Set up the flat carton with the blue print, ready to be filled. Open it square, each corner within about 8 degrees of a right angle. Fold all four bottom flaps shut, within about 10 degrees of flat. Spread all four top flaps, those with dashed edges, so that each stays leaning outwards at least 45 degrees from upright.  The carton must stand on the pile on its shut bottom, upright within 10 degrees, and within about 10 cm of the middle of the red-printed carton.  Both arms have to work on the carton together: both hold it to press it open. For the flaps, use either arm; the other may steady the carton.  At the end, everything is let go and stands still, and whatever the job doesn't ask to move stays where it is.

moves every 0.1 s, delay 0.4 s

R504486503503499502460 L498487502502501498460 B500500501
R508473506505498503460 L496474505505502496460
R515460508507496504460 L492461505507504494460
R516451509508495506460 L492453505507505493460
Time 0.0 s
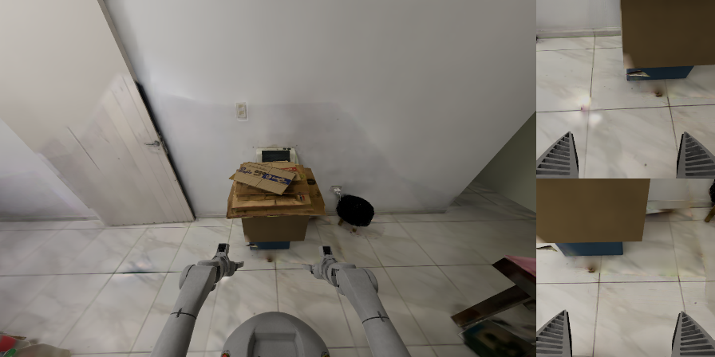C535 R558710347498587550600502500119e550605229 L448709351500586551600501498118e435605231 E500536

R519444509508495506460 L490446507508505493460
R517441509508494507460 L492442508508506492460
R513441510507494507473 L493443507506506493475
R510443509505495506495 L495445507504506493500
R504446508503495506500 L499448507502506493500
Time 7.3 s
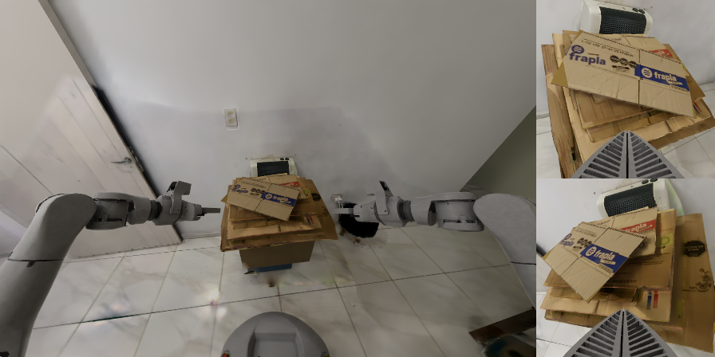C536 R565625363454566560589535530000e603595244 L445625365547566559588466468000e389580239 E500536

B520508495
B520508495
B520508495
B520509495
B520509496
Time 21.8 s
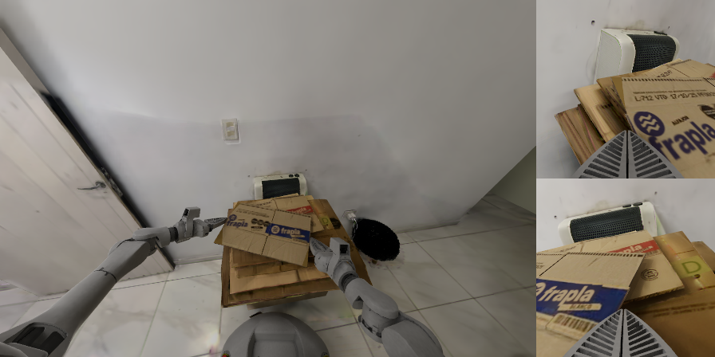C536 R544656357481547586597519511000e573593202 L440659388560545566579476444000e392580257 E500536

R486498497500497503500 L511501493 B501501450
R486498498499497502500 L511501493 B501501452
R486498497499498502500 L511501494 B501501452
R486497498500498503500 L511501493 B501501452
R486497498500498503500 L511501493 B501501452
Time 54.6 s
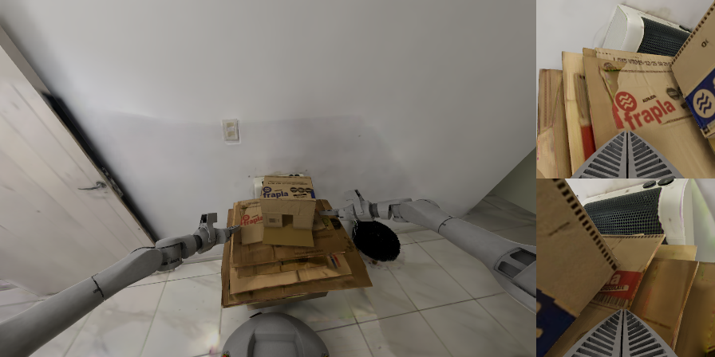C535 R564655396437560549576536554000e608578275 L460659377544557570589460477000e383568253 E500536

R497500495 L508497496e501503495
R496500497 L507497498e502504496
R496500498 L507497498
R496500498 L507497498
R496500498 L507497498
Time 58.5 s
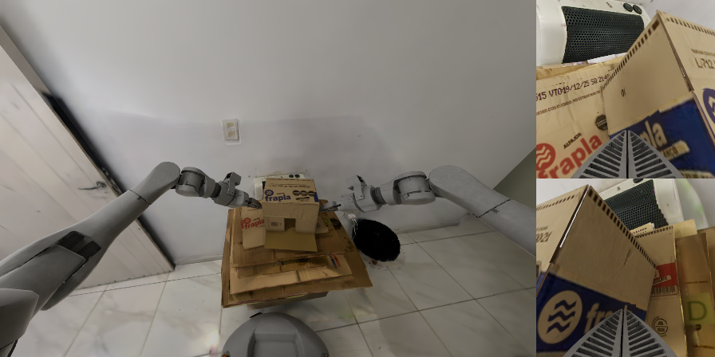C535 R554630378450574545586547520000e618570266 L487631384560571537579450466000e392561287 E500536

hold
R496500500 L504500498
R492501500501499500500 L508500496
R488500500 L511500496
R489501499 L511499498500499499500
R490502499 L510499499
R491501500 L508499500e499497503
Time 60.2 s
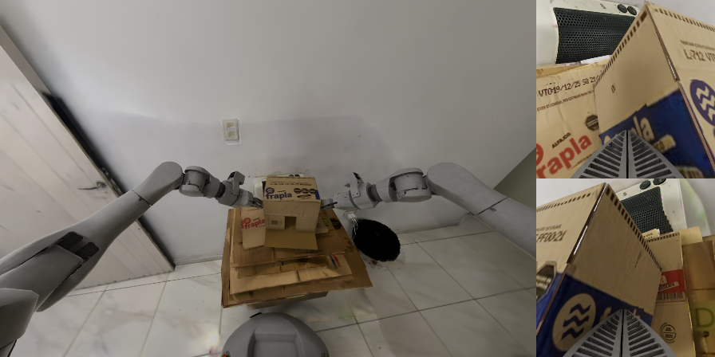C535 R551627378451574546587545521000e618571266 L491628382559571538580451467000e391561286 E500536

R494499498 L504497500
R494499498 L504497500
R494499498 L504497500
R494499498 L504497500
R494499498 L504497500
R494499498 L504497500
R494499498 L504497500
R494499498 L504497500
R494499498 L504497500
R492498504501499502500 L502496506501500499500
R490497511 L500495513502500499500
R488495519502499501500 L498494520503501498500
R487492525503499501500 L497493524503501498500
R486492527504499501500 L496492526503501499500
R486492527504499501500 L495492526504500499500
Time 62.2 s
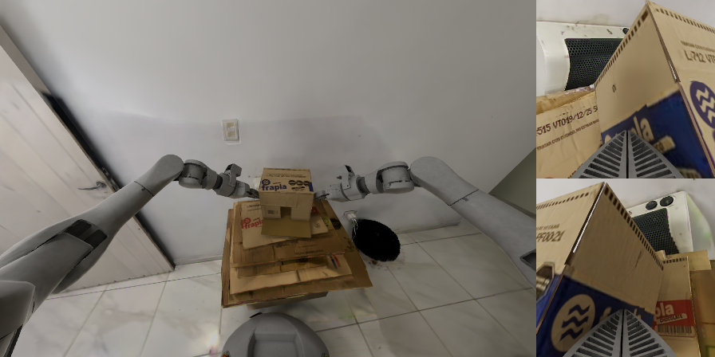C535 R547624391451571550587543524000e612574275 L487625395560568542580452464000e393558291 E500536

R487493522505499501500 L496492523506500499500
R489495513506499501500 L498494514507500498500
R490497505507499501500 L500497506507500498500
R491503497508499501500 L500501498508501499500
R493505493509499501500 L501502494510501499500
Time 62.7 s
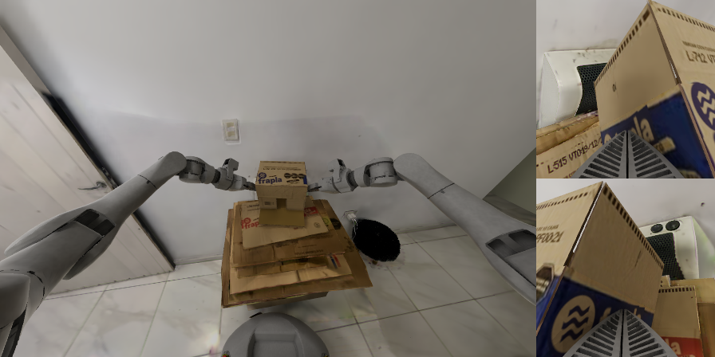C535 R542622405451567556587540528000e606575282 L482623409560564548580455460000e395556295 E500536

R493507489510499500500 L502504491511501498500
R494508487510499500500 L503506489511501498500
R494508483511498500500 L503506485512500499500
R494508481513498500500 L503505482513500499500
R494509478514498500500 L503506479514501498500
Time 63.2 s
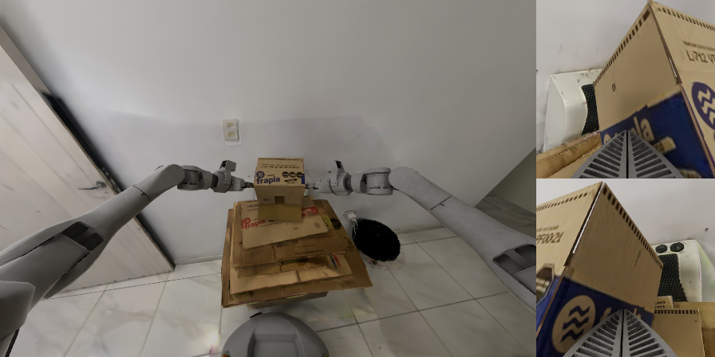C535 R540621408452557566588534534000e607579275 L481622412561555558579461453000e392558289 E500536

R494510476514499500500 L503506478515501498500
R494510476514499500500 L503506478516500498500
R494510477514498500500 L503506478516500498500
R494512478514498500500 L503508479515501498500
R495513479514499500500e483516472 L504509480515501498500
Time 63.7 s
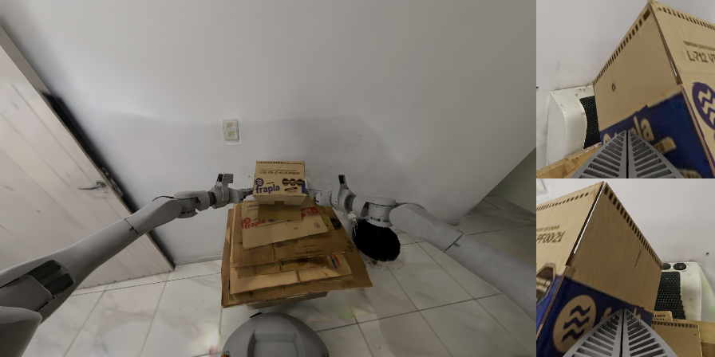C535 R540622402452540578588523542000e611583257 L480624406561538569579472446000e388565276 E500536

R495513480510499501500e484514478 L504508482511501498500e511522484
R494513481506499501500 L504508483507501499500
R494512483504499500500 L504508484505500499500
R495513484503499500500 L504509484504501499500
R495512486 L504508487
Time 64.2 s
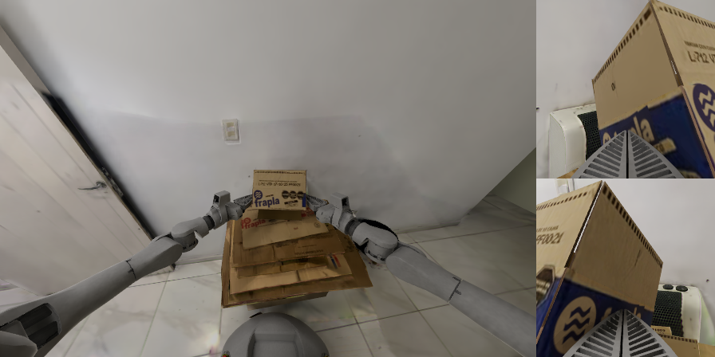C535 R539624393452518586588508548000e607587241 L479627397561516577579486440000e390573265 E500536

R495509489 L504505490502501500500
R495506492 L505502493
R495505494 L505501495
R495504496 L504499497
R495504496 L504499497
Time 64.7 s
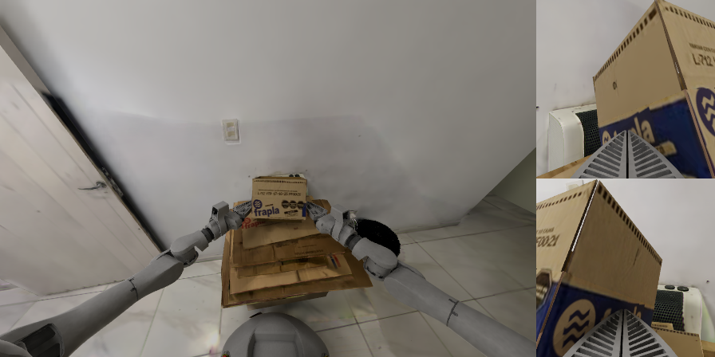C535 R539628388452512587588505548000e604590236 L479631392561510578579489440000e392579261 E500536

R495503496 L505499497
R495503496 L505499497
R495503496 L504499497
R495503496 L504499497
R495503496 L505499497
R495503496 L505499497
R495503496 L504499497
R495503496 L504499497
R495503496 L504499497
R495505495 L504501495
R495507493 L504503493
R496510490 L504506490
R496512488 L503507488
R496514487 L503510487
R496516486 L503511486
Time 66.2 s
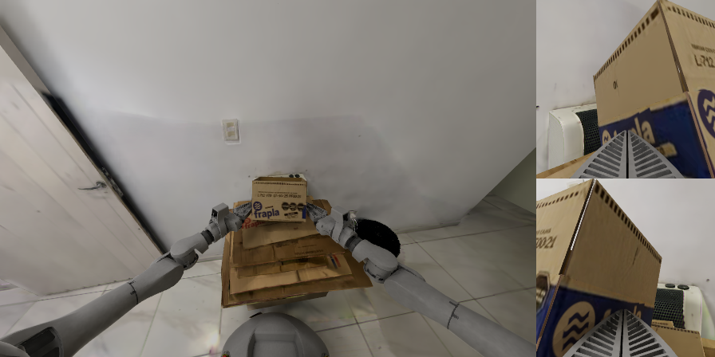C535 R538629387452512587588505548000e604590235 L479631390561509579579490440000e393579260 E500536

R497517486 L503512486
R497517487 L503512487
R497515489 L502511489
R497514490 L502511491
R498514491 L502510492
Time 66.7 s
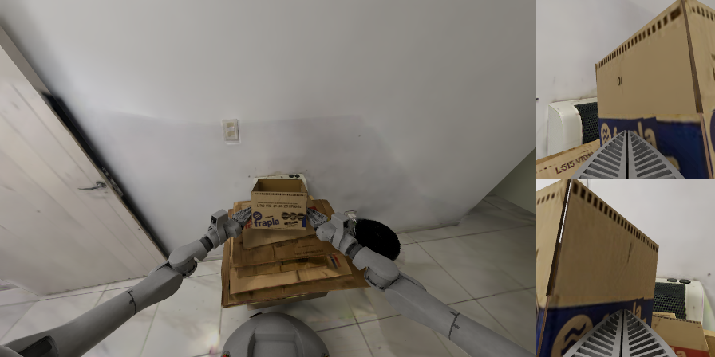C535 R538634382452512587587505548000e602591233 L479636386561509579579490440000e393581258 E500536

R498513491 L503509493
R498510493 L502506495
R499508495 L501504496
R500506496 L499502497
R502505496 L498502498
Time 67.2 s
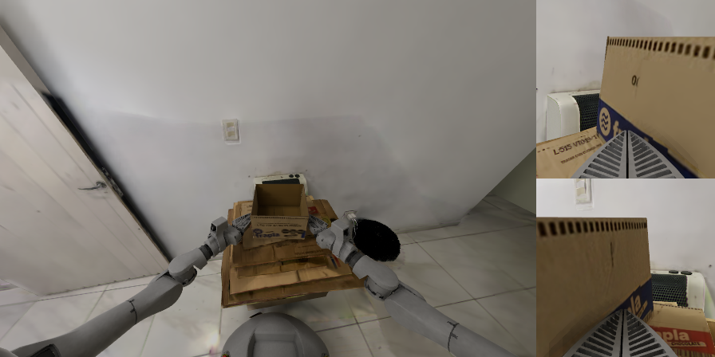C535 R538640378451512586587505548000e601592231 L478642382561509578579490439000e395583257 E500536

R507501497 L493498499
R512498497 L488495500
R514494497 L485492500
R513494497 L486492500
R508498497e502498496 L492495499
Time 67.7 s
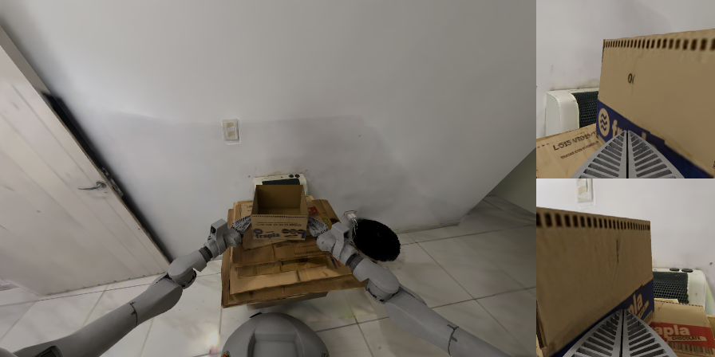C535 R539641377451512586587505549000e600592230 L478643381562509578579490439000e395583256 E500536

R502501498e498501497 L498498499
R498505497
R499503498
R500503498
R500503498
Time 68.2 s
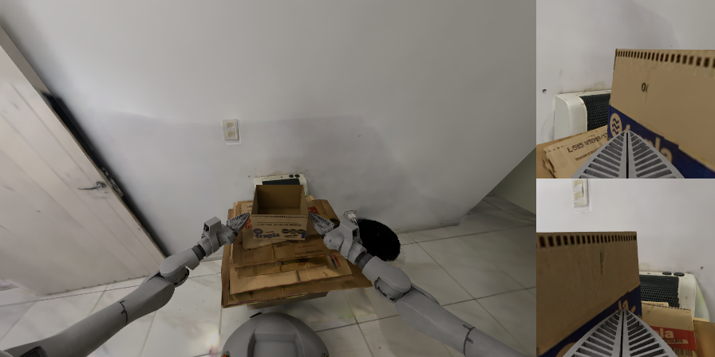C535 R544638377451512586587505549000e603589229 L473640381562509578579490439000e393580256 E500536

R500502499
hold
hold
hold
R503491502496501500500 L497491501495498501500
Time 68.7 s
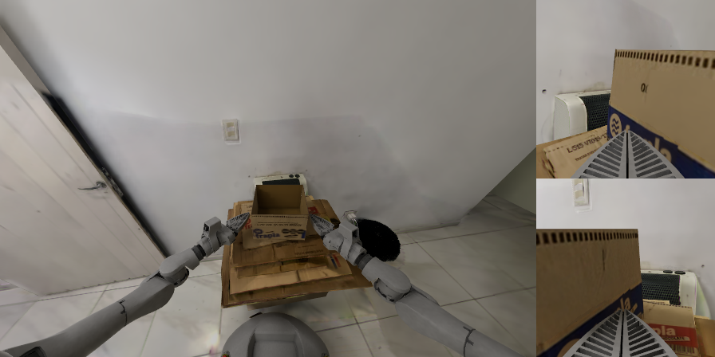C535 R544638376451513586587506549000e603590229 L473640381562509578579490439000e393580256 E500536

R506482504491502500500 L494482502490495501500
R506472503485503499500 L494474499485494503500
R505467501482504498500 L495470496481494504500
R496464495482503497500 L500466493482495504500
R493465492483502497500 L503466490483496505500e483449501
R489461491484503497500e511483520 L505462491483497505500e490459500
R489459492485504496500e502498529 L509463488483497505500
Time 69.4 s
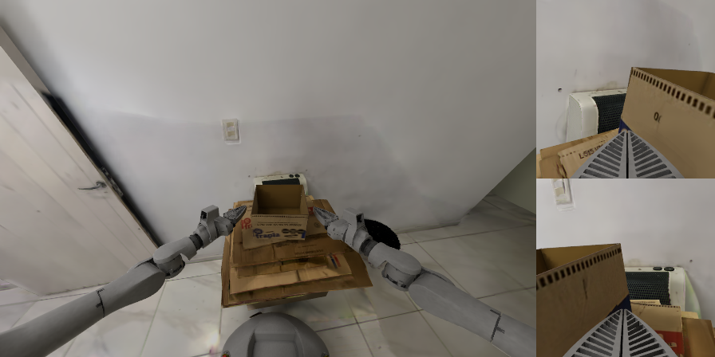C536 R548630379455523586589512543000e612581229 L469631384555519581583483447000e384569254 E500536

R480463496487505496500 L517470491485497506500
R474465503489506495500 L524472496487496507500e507517533
R466468511494505495500e482514573 L535471505493496506500e516537547
R457471515496505495500e469523578 L550473508497498504500
R447481514499502498500e482494572 L549486508499499502500
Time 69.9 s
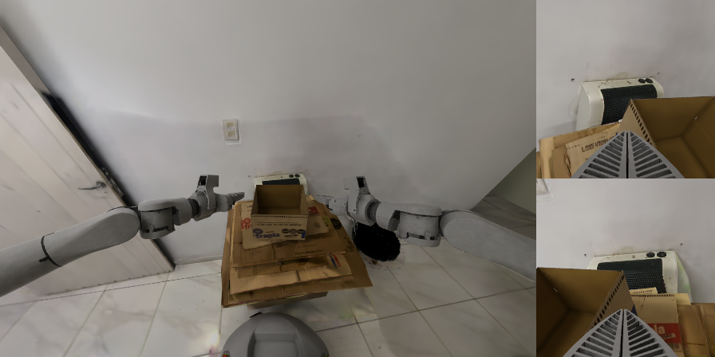C536 R545609376465553577594521528000e623567243 L470609381544550575590473465000e377545257 E500536

R450489515501501498500e496463564 L545496508501499500500
R471505516502502499500e499469544 L528518505499499500500
R487518517502503499500e496486525 L513526507e508504511
R497518516502503499500e495498511 L505529503e502501504
R498515510 L499521504
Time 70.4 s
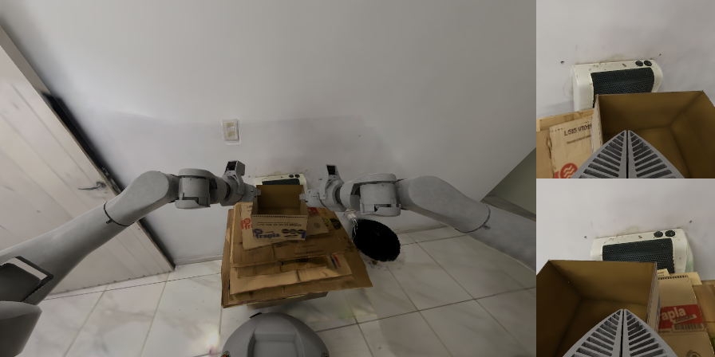C535 R528609375473567569596519519000e618569269 L488606379534564569594478474000e385558278 E500536

R509508503 L488512503499500500500
R521503499499499501500 L478505501
R532499499499499502500 L467502502500501500500
R538501499 L464505499499502499500
R540506498500499501500 L461511499499502499500
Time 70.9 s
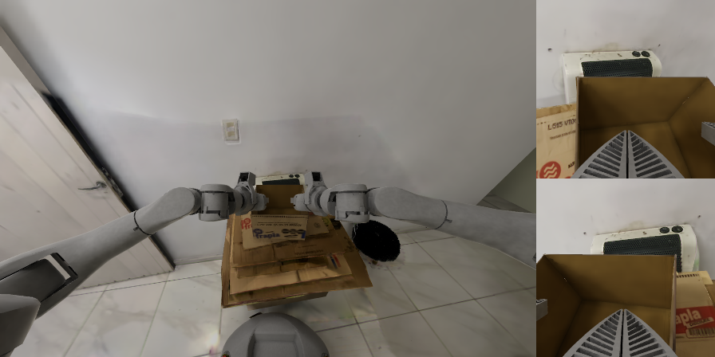C535 R523617379476566571597517517000e618563277 L494617381534564569594477475000e389560282 E500536

R539508499500498502500 L460515500499501499500
R538516500 L464522500
R534520502 L469527500
R526524499 L475526500e498506487
R522528496 L478524500e500511488
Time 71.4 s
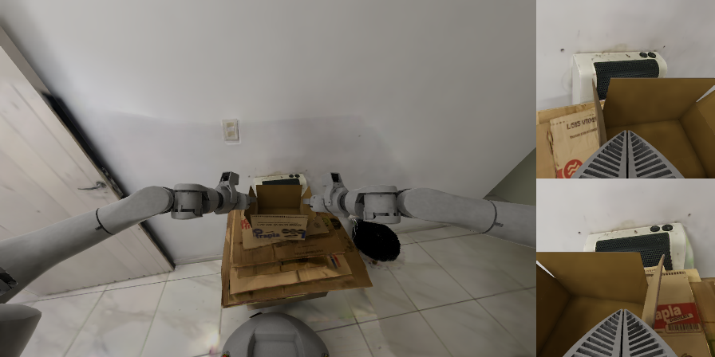C535 R537618378470565569595521522000e626553266 L480618382539563567592473471000e380549273 E500536

R514532488496501500500 L490526493
R507520491497501500500 L495516495
R491496493493499503500 L509495503499501499500
R479481491489496505500 L520482508500502499500e506518507
R472476491488495506500 L529478515500502499500e511526515
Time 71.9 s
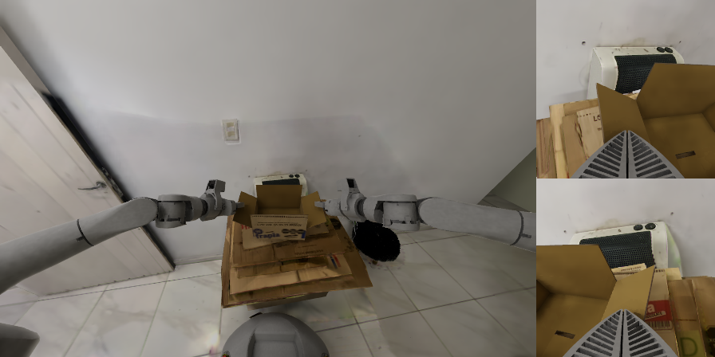C535 R549623381470564571595521522000e629550257 L467626383539562568592474472000e378546266 E500536

R469478490487495507500 L535482515499502498500
R463483487487495507500 L539483521
R461488486488496507500e482528528 L541486525
R465492482490497506500e485525517 L536488527
R470502473491498505500 L529488530
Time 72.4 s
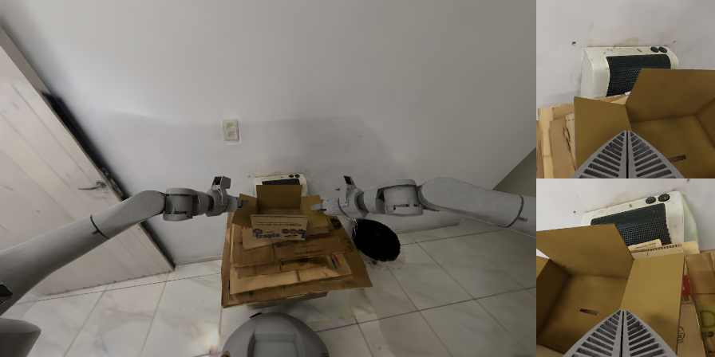C535 R542623372461574555592532521000e628551262 L474624386540563566591472470000e381554270 E500536

R484502472495499503500 L515493532
R494502472 L507496533
R500505471 L502501532
R500507470e509492477 L502503531e516503518
R501513473e506497478 L502510528e516505515
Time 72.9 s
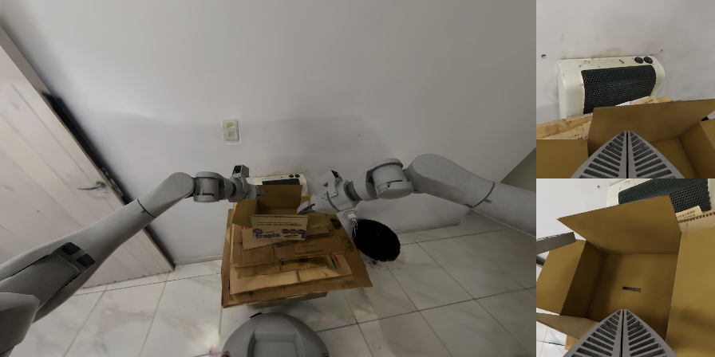C535 R526619363451578539587545519000e623559270 L491619398542563565591471470000e392563285 E500536

R500527469 L504518524
R500525475 L503519517
R501521482 L502514514
R501516488e499508488 L501510510
R500513490e497513489 L501508508
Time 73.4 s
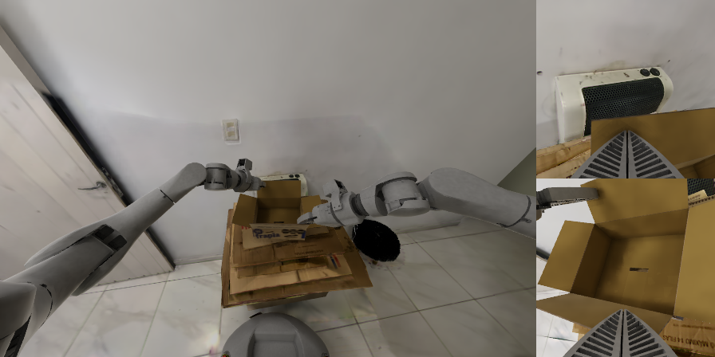C535 R524621350450577539587546520000e627555261 L492622413542563566591472470000e399564294 E500536

R499515487 L501504505
R500507494 L501501502
hold
hold
hold
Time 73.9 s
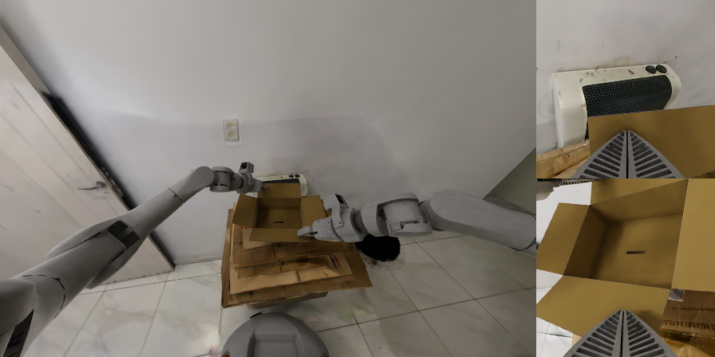C535 R524628344451577540587546520000e628555255 L492628418542563566591471470000e403564298 E500536

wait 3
R504490504503501498500 L495486495
R508481507505501497500 L491472491
R511477508506501497500 L485467484500501500500
R513478507506501497500 L483468479500502500500
R518490502504502496500e494524481 L476476471
R524496506504502496500e490539481 L471484464500501500500
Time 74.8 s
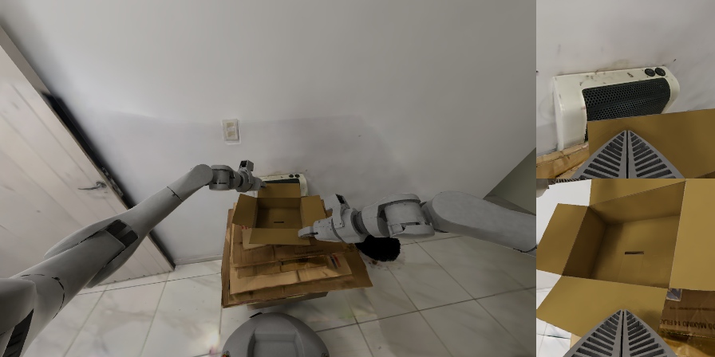C535 R526626345452577542588544520000e628554253 L492624418542562566591471470000e401563297 E500536

R527484522508503498500 L465491455
R533482529510503498500 L461494449e468483448
R532486528509502497500e490525492 L462498447e471478445
R530489525507502498500e490522496 L467505445497502501500
R521487523506502499500 L475508457497502501500
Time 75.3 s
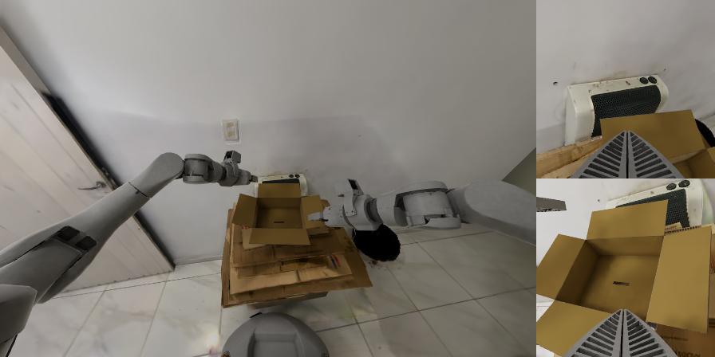C535 R536613354459573555591533523000e627558248 L481608405544560566590470468000e389557285 E500536

R514491516504501499500 L482513467496501501500
R506494508 L493512480497501501500e499506484
R501497503e497506500 L500511489e501514495
R499498501e497506500 L503505495
hold
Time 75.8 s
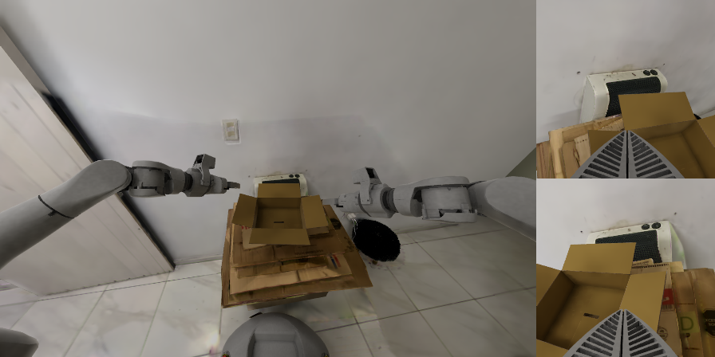C535 R551606367466567566594525523000e624566245 L464602386545560567589470467000e377545262 E500536

L500501498
L500501498
L500501499
hold
hold
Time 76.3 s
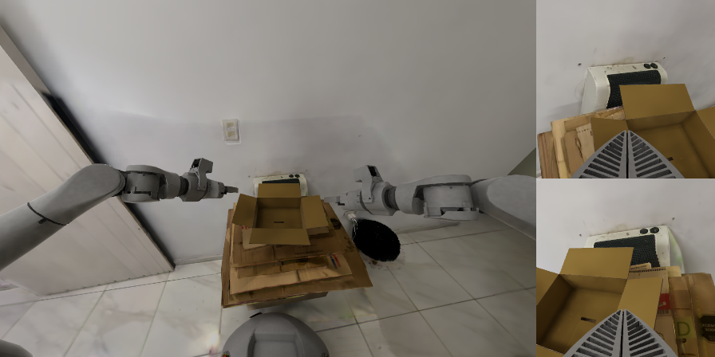C535 R552605368466566567594525524000e623568245 L463604382545561565589470467000e376547259 E500536

hold
R500500500500500500540 L500500500500500500540
R500500500500500500540 L500500500500500500540
R500500500500500500540 L500500500500500500540
R500500500500500500540 L500500500500500500540
R500500500500500500540 L500500500500500500540
R500500500500500500540 L500500500500500500540
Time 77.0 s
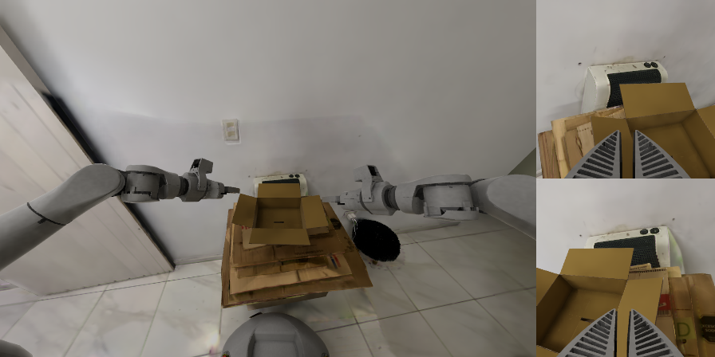C535 R552605368466566567594525524013e623568245 L463604382545562565589470467013e376547259 E500536

R500500500500500500540 L500500500500500500540
R500500500500500500527 L500500500500500500528
R500500500500500500512 L500500500500500500512
hold
hold
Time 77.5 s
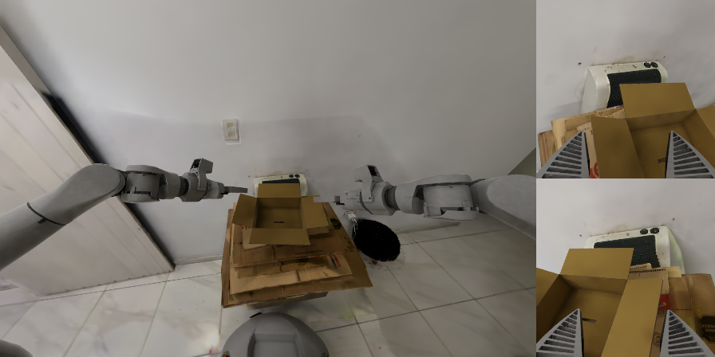C535 R552605368466566567594525524100e623568245 L463604382545562565589470467100e376547259 E500536

hold
hold
hold
hold
hold
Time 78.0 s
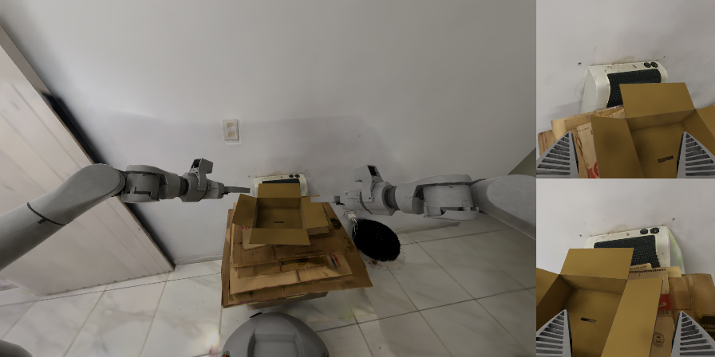C535 R552605368466566567594525524119e623568245 L463604382545562565589470467119e376547259 E500536

hold
hold
hold
hold
hold
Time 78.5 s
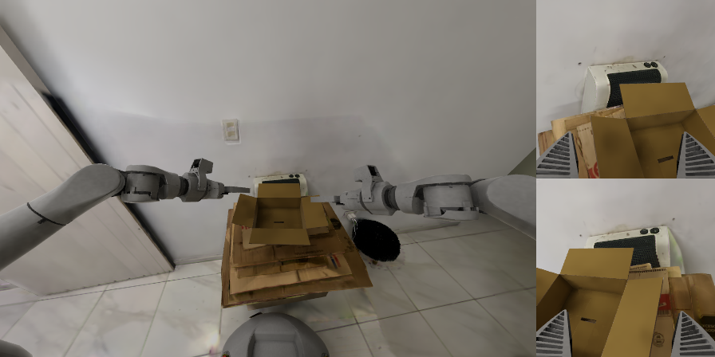C535 R552605368466566567594525524119e623568245 L463604382545562565589470467119e376547258 E500536

hold
hold
hold
hold
hold
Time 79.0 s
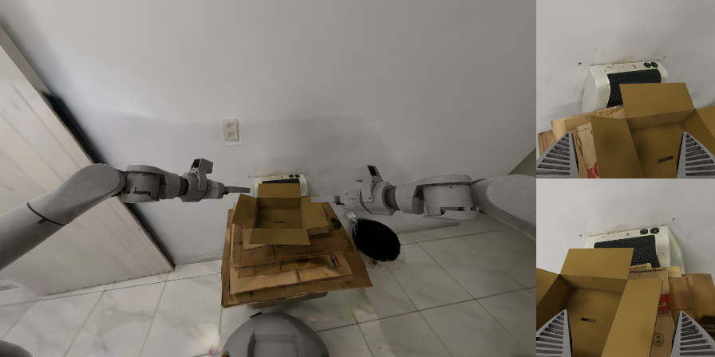C535 R552605368466566567594525524119e623568245 L463604382545562565589470467119e376547258 E500536

done
